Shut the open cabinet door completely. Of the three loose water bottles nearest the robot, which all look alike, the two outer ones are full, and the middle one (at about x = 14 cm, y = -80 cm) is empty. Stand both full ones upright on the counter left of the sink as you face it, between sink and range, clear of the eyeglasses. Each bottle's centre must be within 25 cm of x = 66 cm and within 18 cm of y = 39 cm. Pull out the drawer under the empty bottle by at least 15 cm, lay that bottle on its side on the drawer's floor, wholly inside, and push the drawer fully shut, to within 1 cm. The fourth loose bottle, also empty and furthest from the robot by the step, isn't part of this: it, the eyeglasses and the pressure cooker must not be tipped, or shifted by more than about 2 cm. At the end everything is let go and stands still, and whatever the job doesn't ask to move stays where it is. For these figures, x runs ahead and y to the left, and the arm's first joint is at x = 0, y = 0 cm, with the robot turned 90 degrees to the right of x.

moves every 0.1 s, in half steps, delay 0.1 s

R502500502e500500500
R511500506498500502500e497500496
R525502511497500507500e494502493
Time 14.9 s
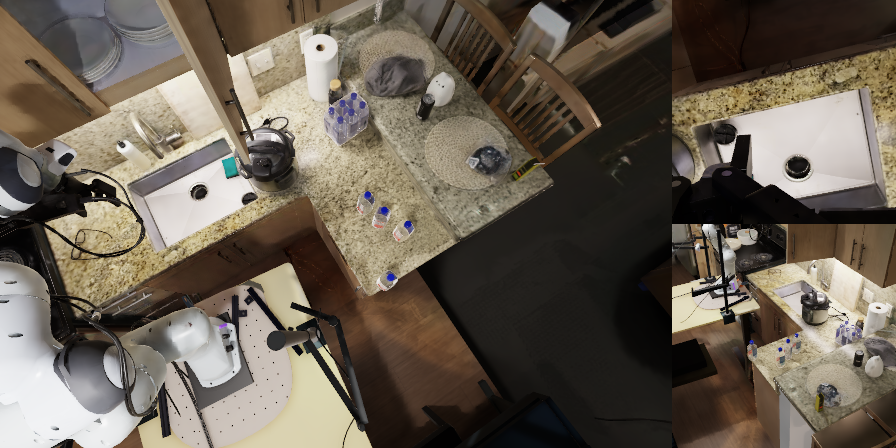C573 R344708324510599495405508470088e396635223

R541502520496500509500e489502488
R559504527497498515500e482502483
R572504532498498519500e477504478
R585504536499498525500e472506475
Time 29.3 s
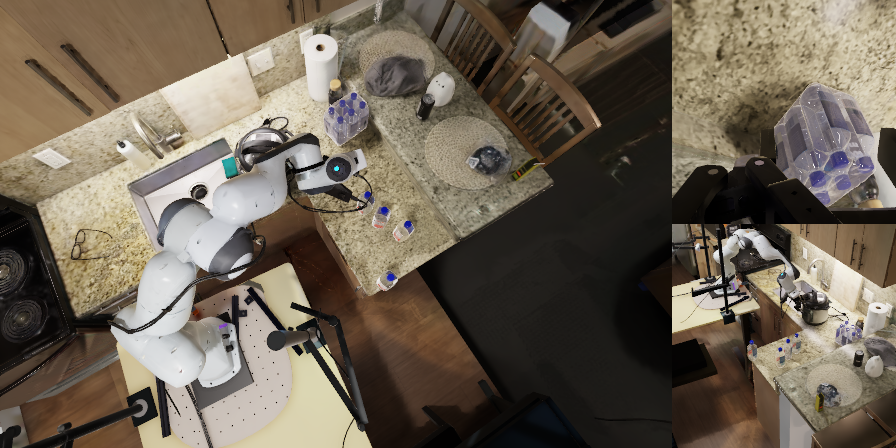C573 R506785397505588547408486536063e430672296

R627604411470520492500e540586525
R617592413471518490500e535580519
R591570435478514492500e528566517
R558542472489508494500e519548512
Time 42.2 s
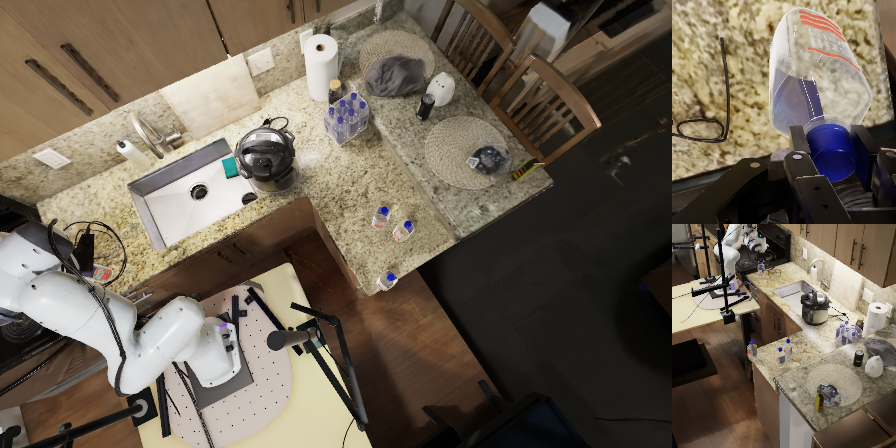C573 R254811300470595494519500402030e338663276

R501498496
R499496496
R500496498
R500514500
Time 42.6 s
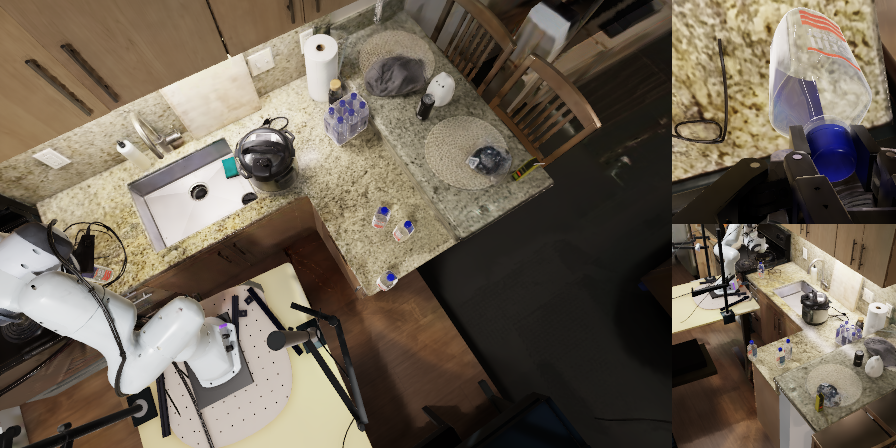C573 R254811300470595494520500402030e338664275

R500534500
R500552502
R500568500
R496568501
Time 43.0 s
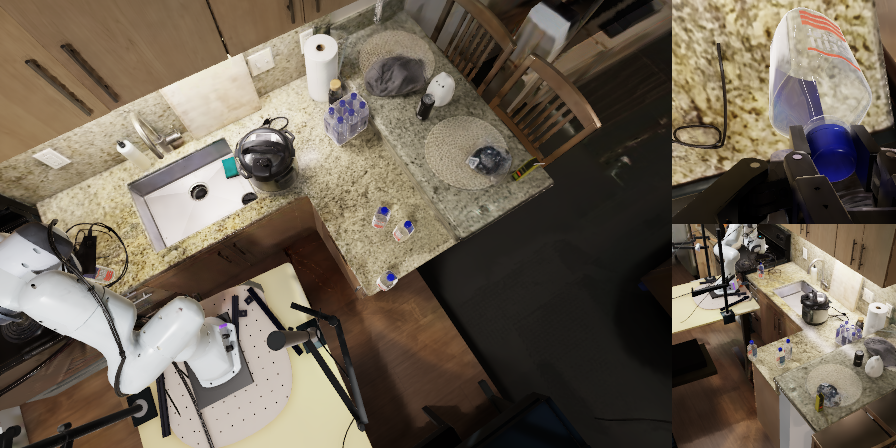C573 R256814300471595495519501402030e337665276

R488564502
R482544504
R478526504
R478512504
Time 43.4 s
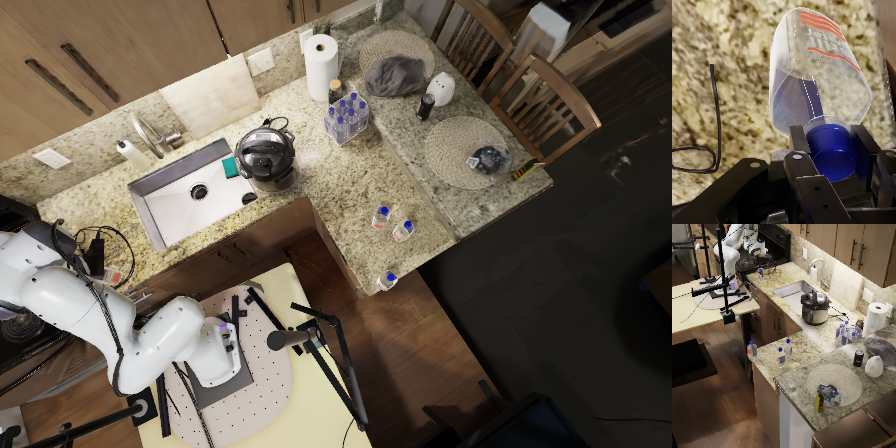C573 R257822299472596495519501402030e334670278

R480504504
R486504503496500503533
R494504501498500502533
R500506502498500500533
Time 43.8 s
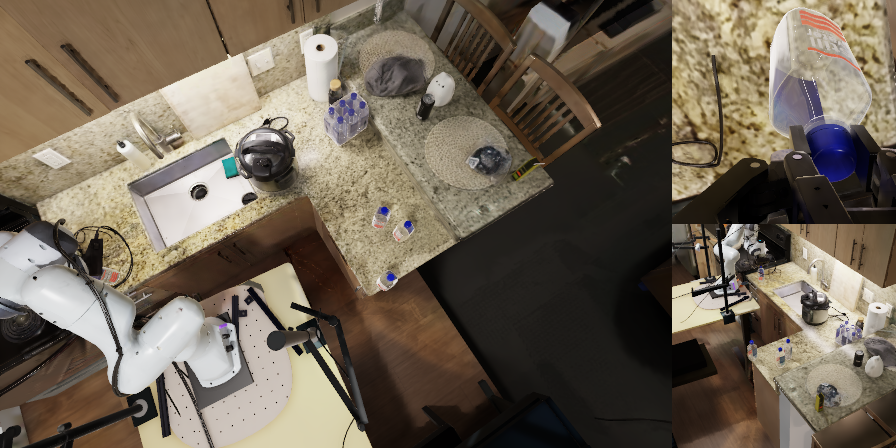C573 R254822300470595495519501402034e334672279

R506508501498500500525
R512512498498498498516
R511514494498498498507
R520484496
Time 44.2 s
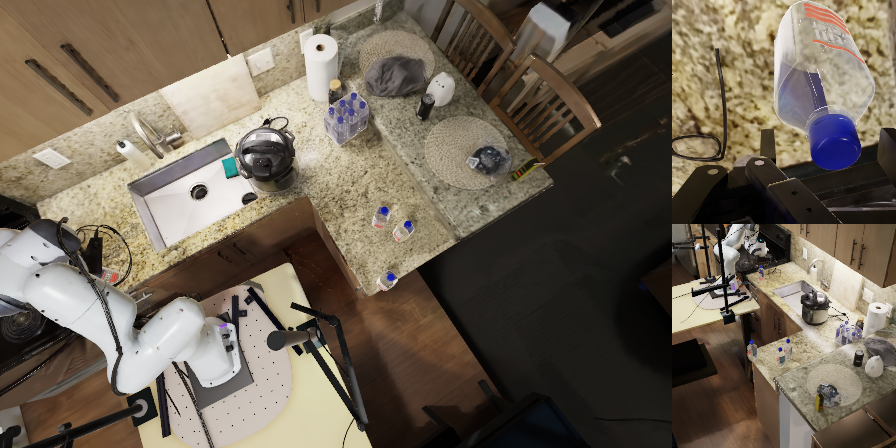C573 R253822300469595494519501402063e334672281

R526452497
R547412499
R569378498
R595356493
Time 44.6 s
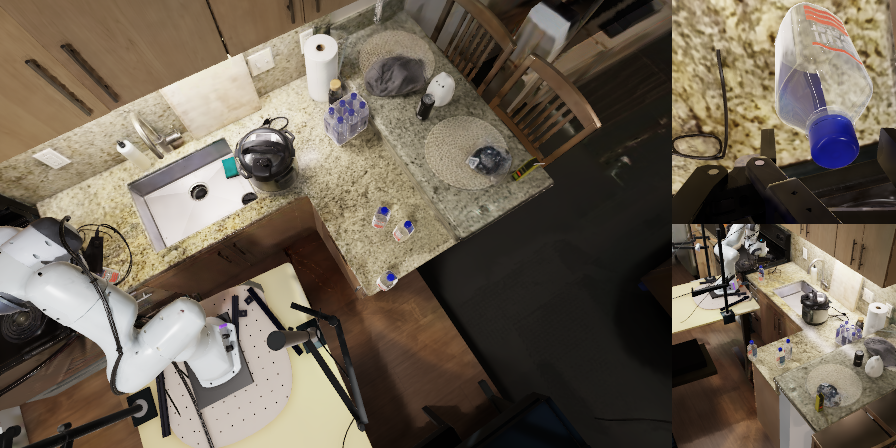C573 R255819301468595494519501402063e337669281

R585382489
R599382484499498494500
R606382480498500492500
R616372478499500494500
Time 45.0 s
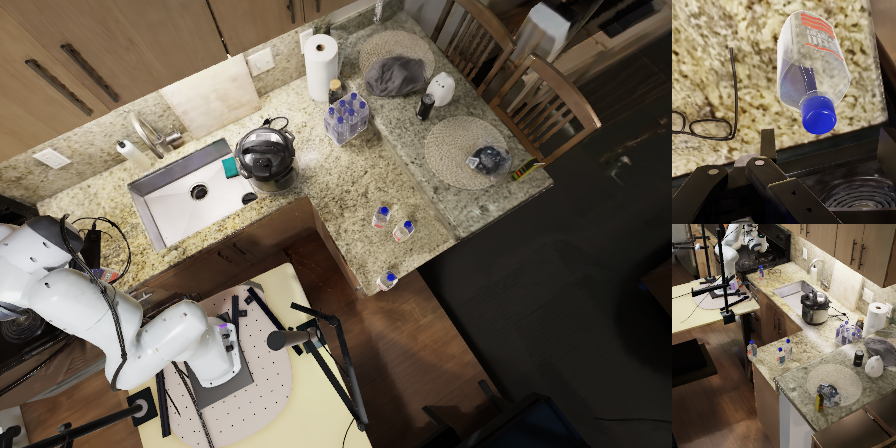C573 R263803302467594495519501402063e348656277

R594398481499500494500
R598392482
R602390481
R584414481
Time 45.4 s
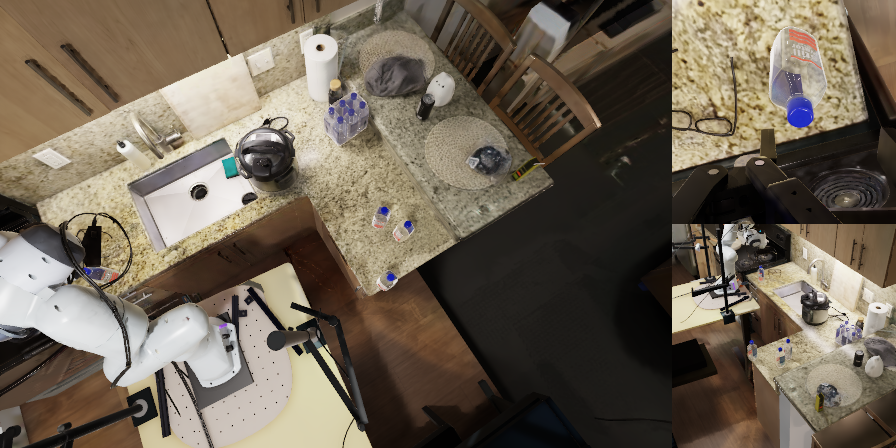C573 R274789302468595495519501402063e359645268

R564438483
R543464483
R529482482
R522490485
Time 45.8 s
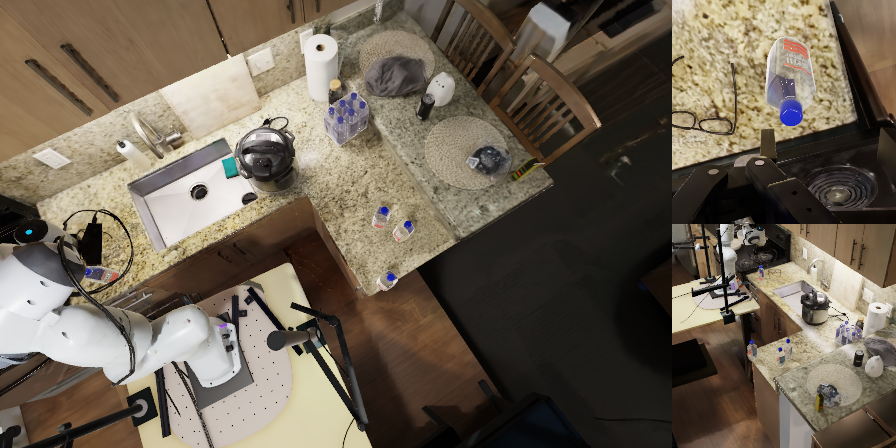C573 R280781301469595495520502402063e367639259

R518492488
R514490491
R509490496
R505492497
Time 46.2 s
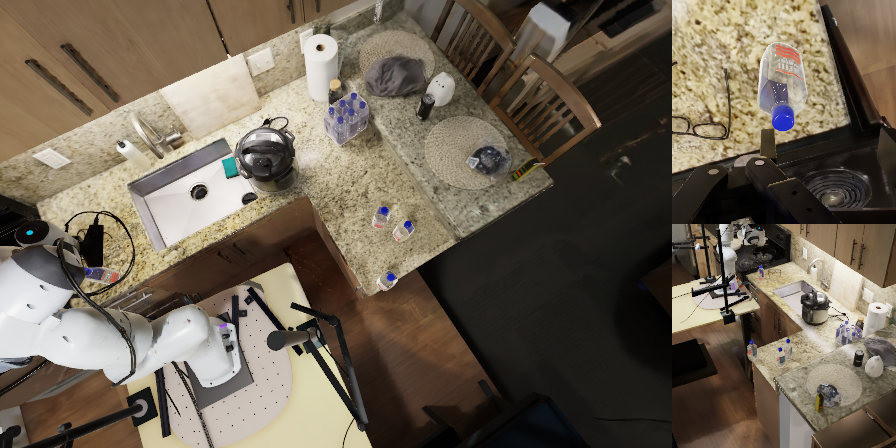C573 R282781300470595494520500402063e368639257

R502496500
hold
hold
R498504500
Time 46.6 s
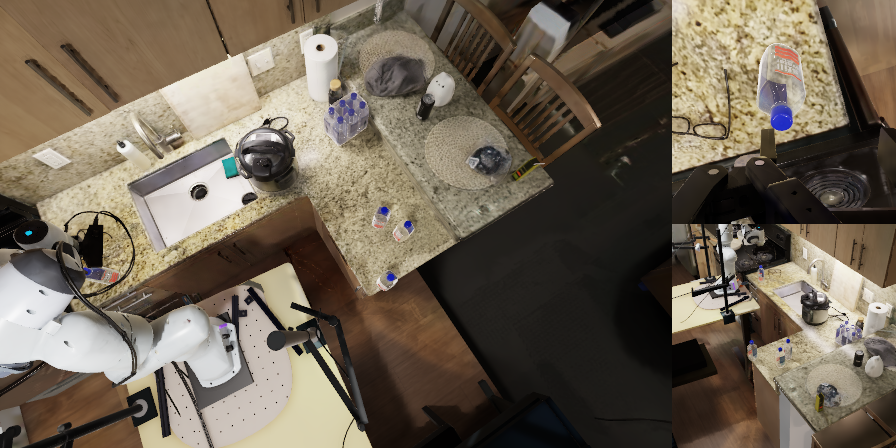C573 R283779300470595494520500402063e369638256

R496502501
R496502501
R496502501
R496502501
R496502501
R496502501
R500504508498504500500e498502509
R506506529496514501500e497504517
R521510563492530500500e498508529
R539516602487548498500e497512547
R560524643484566499500e499518566
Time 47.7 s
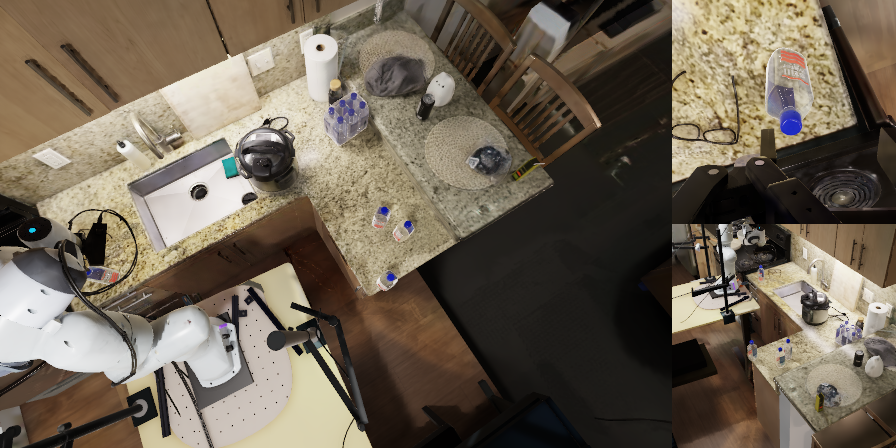C573 R286780304469595495512499401063e369638257

R587534676479584498500e503524583
R619544702475598499500e507530596
R657554719473612499500e514538607
R618546660480584500500e509532586
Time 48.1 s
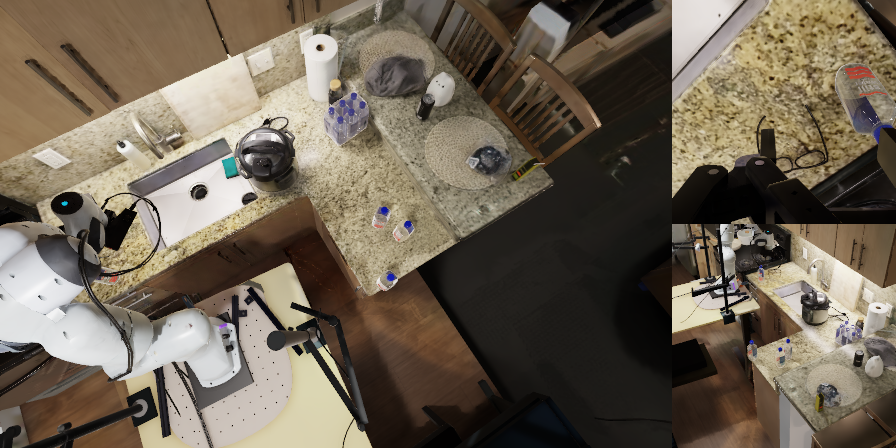C573 R301783329469595500471491405063e371640266

R647552662477592499500e518536588
R687558668475608499500e527542592
R649546629482584500500e523534573
R710556641481598498500e537542582
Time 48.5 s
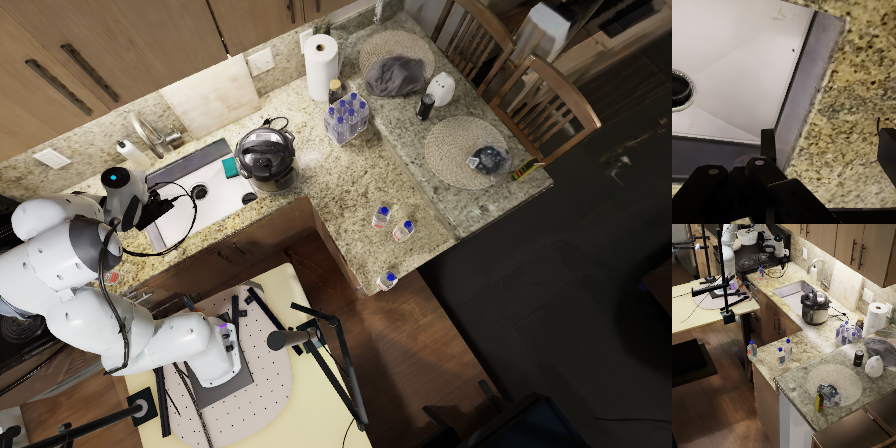C573 R327789354471596505430483431063e375644277

R767566640479616496500e551550588
R711554604483592497500e539540570
R771562596483604495500e554550577
R821566575480620494500e567556576
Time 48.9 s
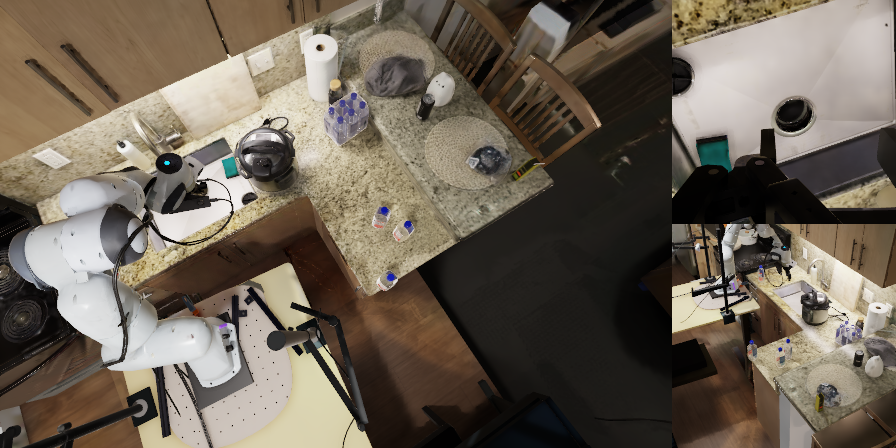C573 R363796372477597511405480476063e382649287

R748552554485596495500e551546561
R804556530484606493500e568554562
R699542517491574496500e546542544
R766546491490594492500e561550547
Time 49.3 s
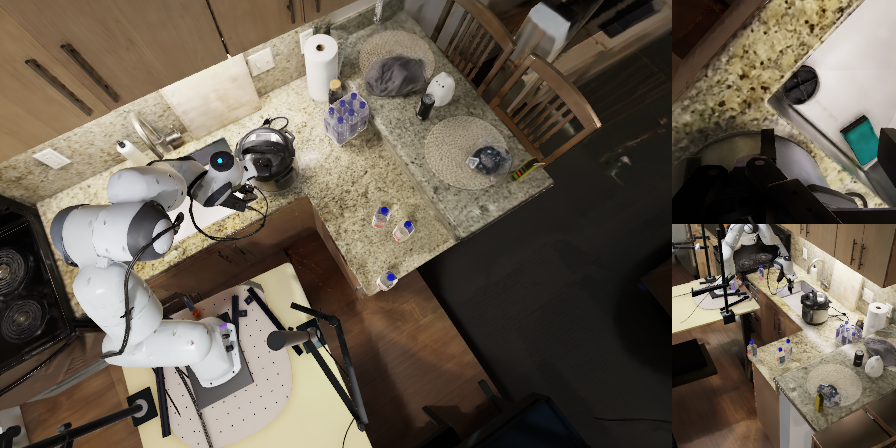C573 R407802378487598513405483528063e392654295

R827546454487612488500e579558545
R765536458490590490500e563550538
R808534421489598488500e579556535
R699526447494568491500e552544526
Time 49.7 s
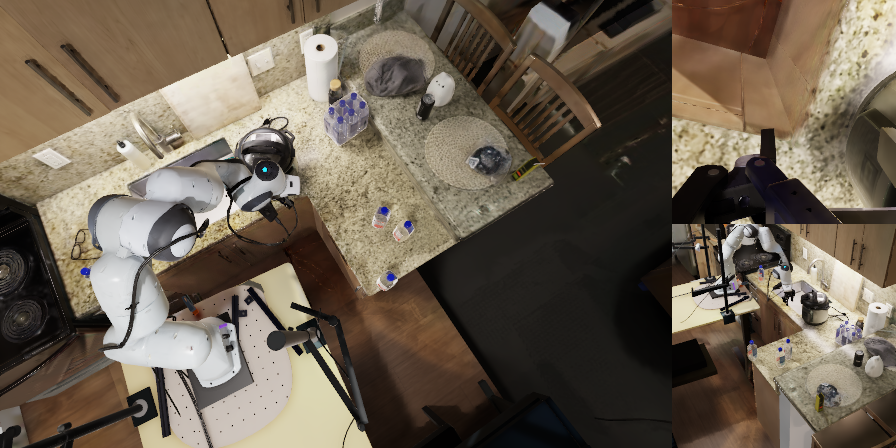C573 R449807371498599512429490570063e402660299

R741522410493584487500e562550526
R776516370492596483500e576556521
R721512392493576485500e559548519
R740506357492582483500e572554512
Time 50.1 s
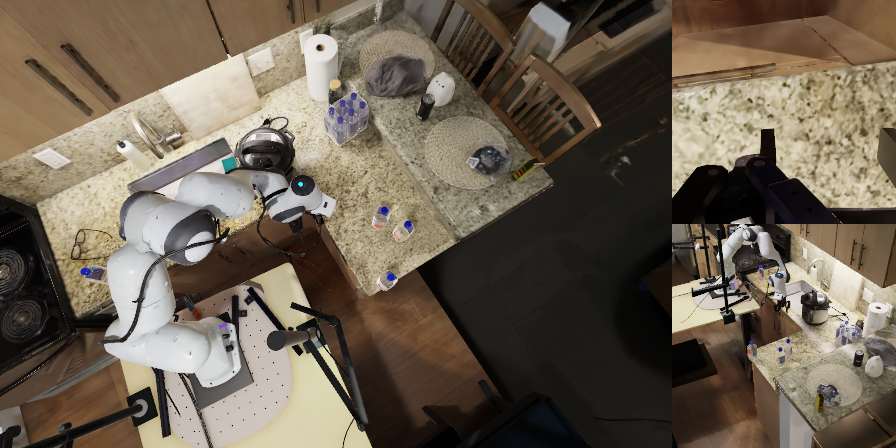C573 R486808355509599508464496593063e412665301

R738498335492586481500e573554508
R675498379495566485500e553546510
R678492360494566483500e558548505
R668486352494566483500e555548501
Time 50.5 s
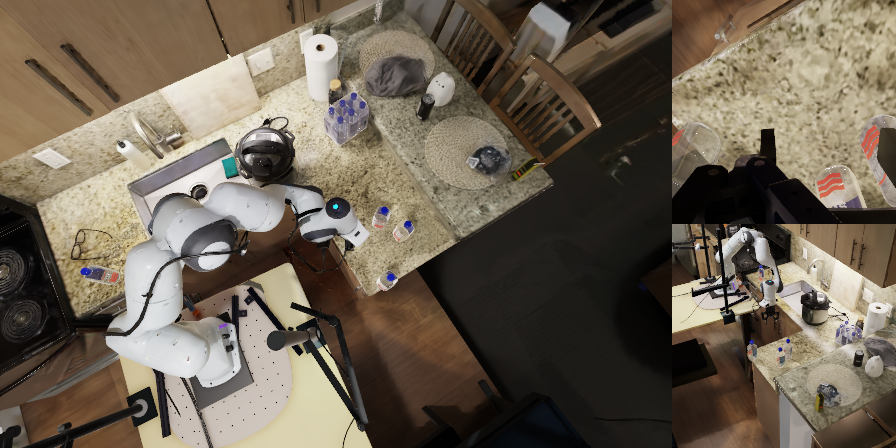C573 R518807331518598500502500600063e422670300

R667480339494568481500e557548499
R652478345494560481500e555546497
R619482374495548485500e544540497
R580490420496532489500e529534502
